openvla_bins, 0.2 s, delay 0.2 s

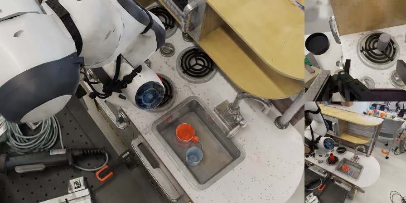R -108 -131 1145, -31 -36 88, 91 -38 16, 75. Camera 1144, 0 -39 -92

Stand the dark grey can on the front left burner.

128 128 128 128 128 128 218
